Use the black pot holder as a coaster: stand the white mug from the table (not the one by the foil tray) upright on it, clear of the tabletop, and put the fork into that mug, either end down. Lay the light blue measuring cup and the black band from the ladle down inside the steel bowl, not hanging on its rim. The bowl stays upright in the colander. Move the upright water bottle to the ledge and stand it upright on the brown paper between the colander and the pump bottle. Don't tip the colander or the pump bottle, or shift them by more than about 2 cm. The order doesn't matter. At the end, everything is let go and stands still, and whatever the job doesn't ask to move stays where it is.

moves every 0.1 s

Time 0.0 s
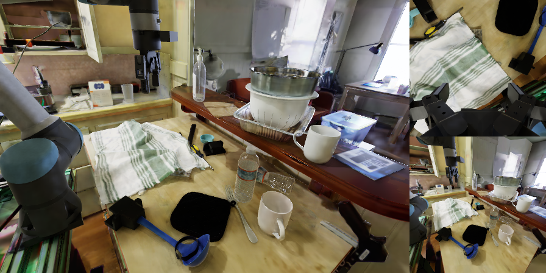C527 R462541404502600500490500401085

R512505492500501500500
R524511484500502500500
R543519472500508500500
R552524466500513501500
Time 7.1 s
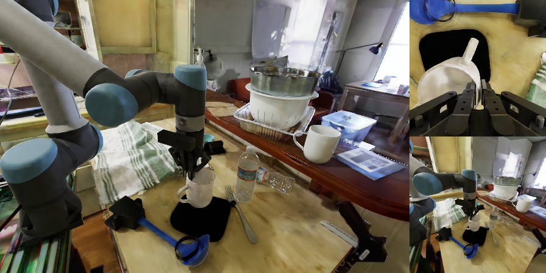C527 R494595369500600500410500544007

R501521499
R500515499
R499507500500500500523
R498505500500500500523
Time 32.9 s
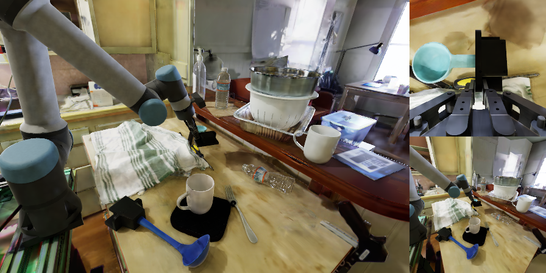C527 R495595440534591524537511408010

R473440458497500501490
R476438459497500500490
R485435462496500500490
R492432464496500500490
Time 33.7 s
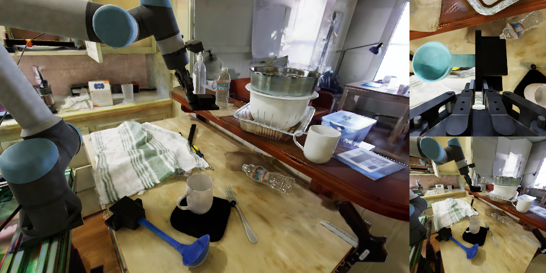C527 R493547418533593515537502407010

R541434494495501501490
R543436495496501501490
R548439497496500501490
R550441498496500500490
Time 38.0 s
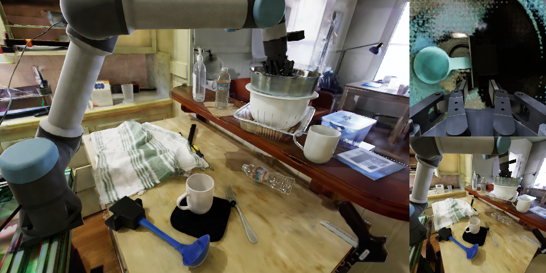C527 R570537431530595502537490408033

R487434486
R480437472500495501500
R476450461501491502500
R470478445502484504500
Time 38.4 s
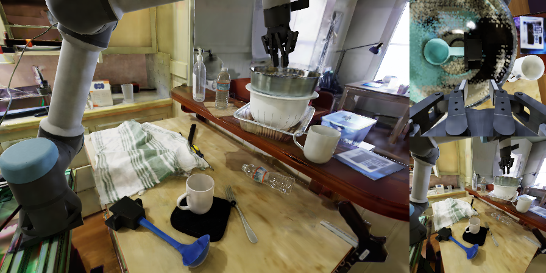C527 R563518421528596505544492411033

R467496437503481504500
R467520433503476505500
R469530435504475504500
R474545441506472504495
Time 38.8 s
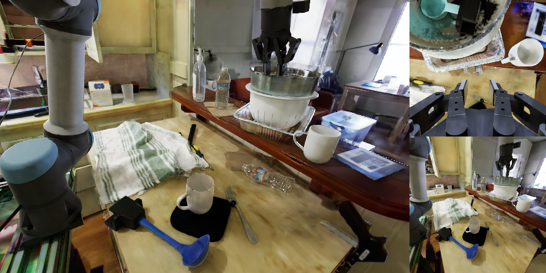C527 R551525398519597516568499427033

R476551445507471503495
R480559452508469502493
R482562455509469501500
R485567460510469500495
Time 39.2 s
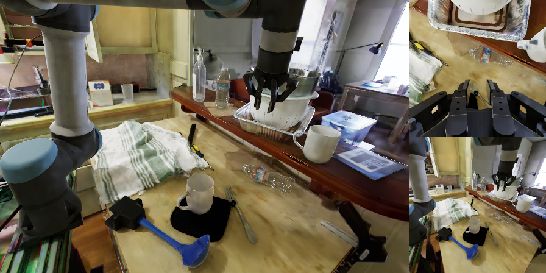C527 R544543383508595530589506454026

R487568463511469499500
R488572466511471498500
R489573467512472497500
R490575469512475497500
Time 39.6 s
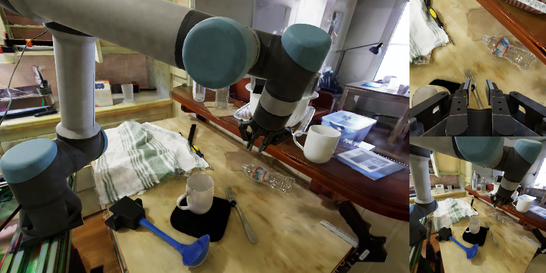C527 R539571369495589545600507496023

R491576471512476496500
R492576474511480496500
R492576476510483496500
R494563483507489498500
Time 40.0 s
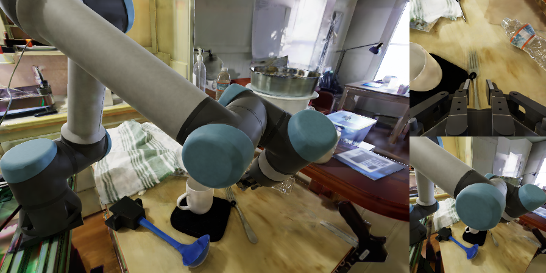C527 R537594360488584553598502519023

R496552489504494499500
R498528496
R499514498
R499503499
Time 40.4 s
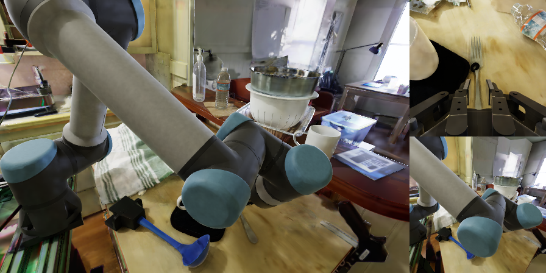C527 R536607358486582555597500524023

R500502499
R500502499
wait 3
R500507497500499500495
R500513494500498500495
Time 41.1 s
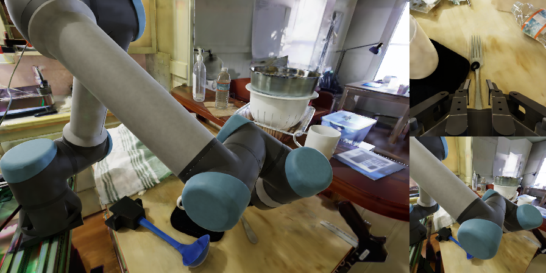C527 R536609357486582556597500525021

R500519495500497500495
R500520498
R499520502
R499519505
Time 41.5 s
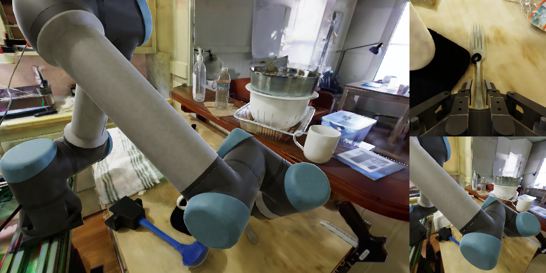C527 R535616356485582555596500527018

R499515506
R499511505
R499505503500500500482
R499501502500500500482
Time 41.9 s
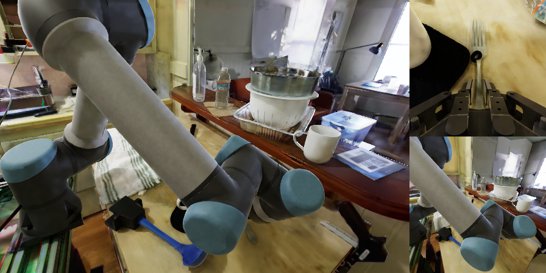C527 R535619357485582555596500526013

R500500502500500500483
R500500502500499500492
R500500502500499500491
R499500501500500500491
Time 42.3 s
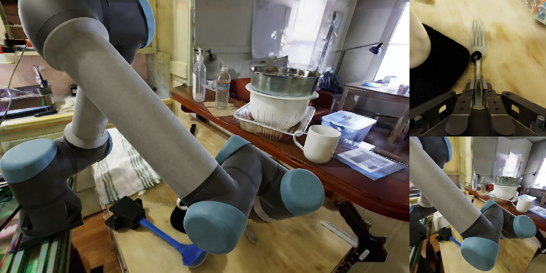C527 R535619358485582555596500527009

hold
hold
hold
hold
R500484500497499500491
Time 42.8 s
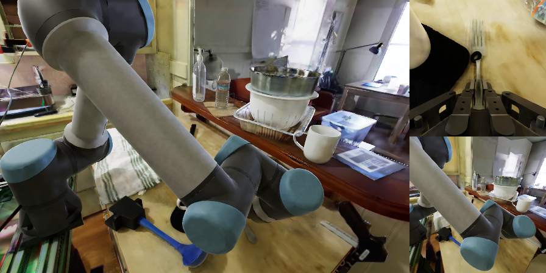C527 R535619358485582555596500526009

R500468500495499499491
R499444499483500495491
R498431498473500492491
R495425497463500489491
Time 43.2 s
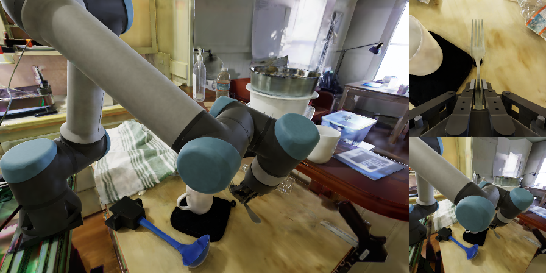C527 R534600357490593535596501527009

R493427497460500488491
R488431497459500487491
R485432497458500488492
R475433496459500488492
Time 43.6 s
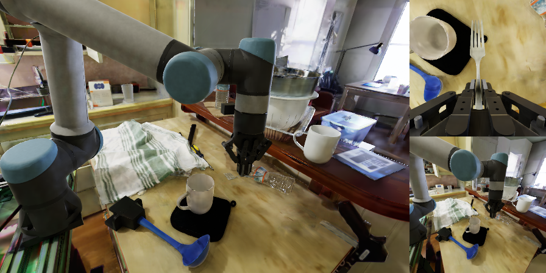C527 R531579356502600490596501527009

R467434495459500488492
R454450495466500489492
R449466495473500491492
R451491496486500495492
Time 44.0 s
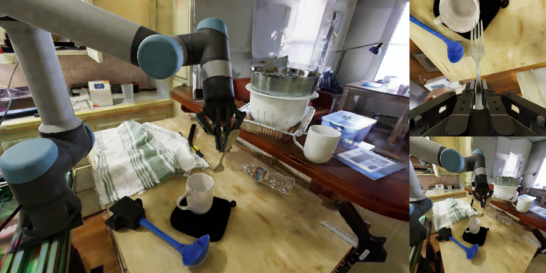C527 R516561354514585448596501526009

R458504497494500498492
R476508498
R490502499
R500497499
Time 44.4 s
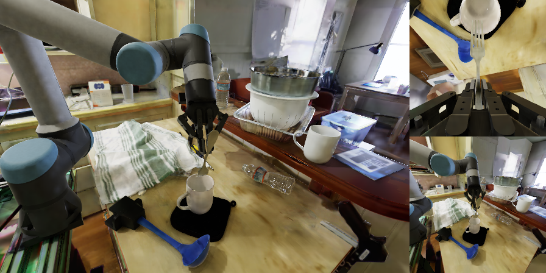C527 R505562353515582444596501527009

R500498499
R500498499
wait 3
R501512502
R502524504
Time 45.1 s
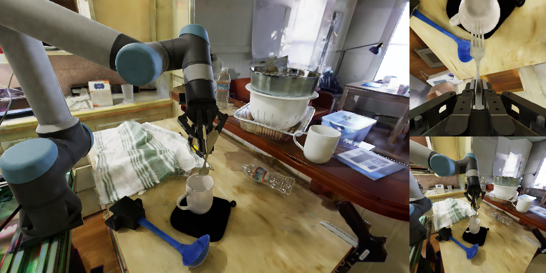C527 R505564353515581444596500526009

R501538507
R500543508
R499546510
R498545510
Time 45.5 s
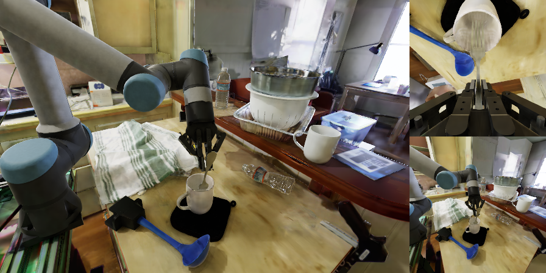C527 R506579356515581444596500526009

R498537508
R498530506
R499518505
R499513504
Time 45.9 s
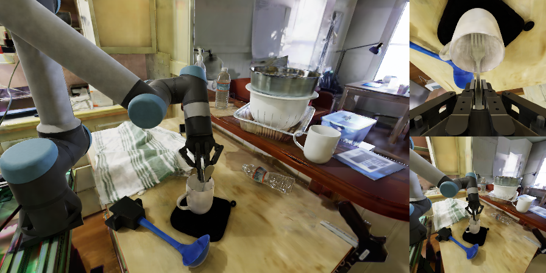C527 R505587358515581444596500526009

R499507503500499500519
R499506502500499500519
R499504502500500500519
R500503502500500501510
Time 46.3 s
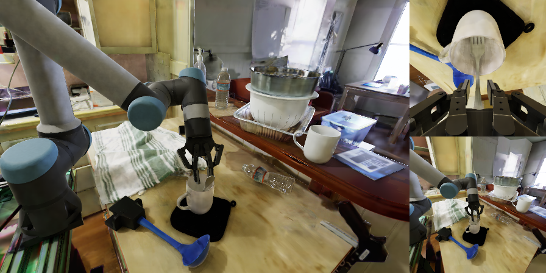C527 R505589358516581444596499526027

R499502502
R500502502
R500502501
hold
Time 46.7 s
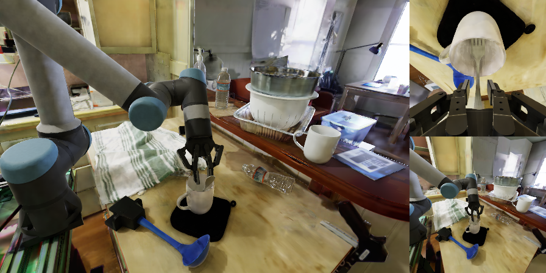C527 R505589358515581444596500527028

hold
R498488506
R497475512
R494455521500500500535
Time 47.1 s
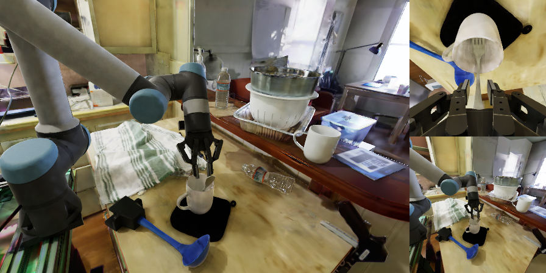C527 R504586360515581444596501527028

R493446525500500499535
R493446524500500499540
R495455520500500499540
R498474511500500500533
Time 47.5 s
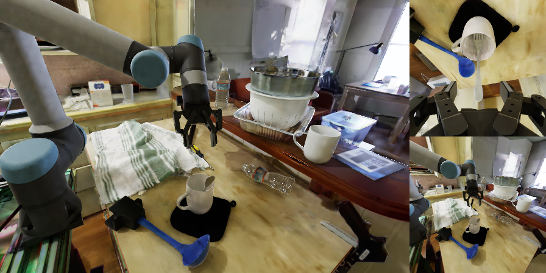C527 R502569368515582444596501527063

R499488505500500499522
R500498500500500499510
hold
R500498500
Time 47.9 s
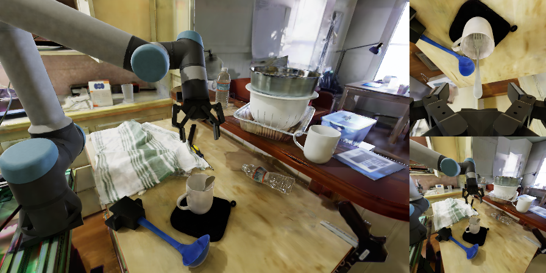C527 R502566369515581444596500527085

R500498500
hold
hold
hold
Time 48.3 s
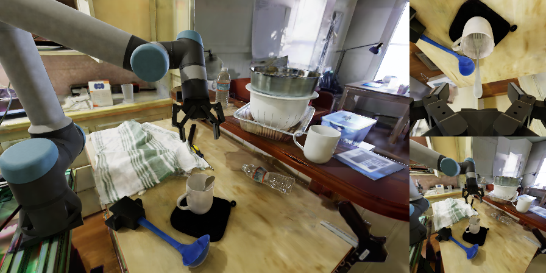C527 R502566369516581444596500527085

hold
hold
hold
hold
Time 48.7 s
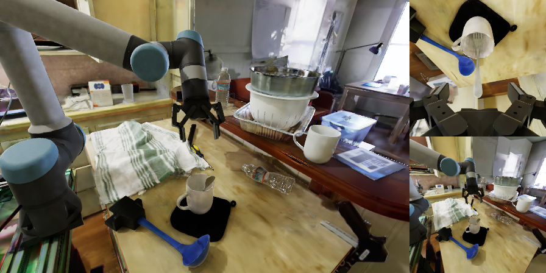C527 R502566369516581444596500527085

hold
hold
hold
hold
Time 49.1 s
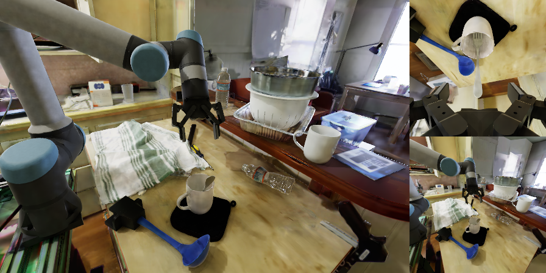C527 R502566369516581444596500527085

done
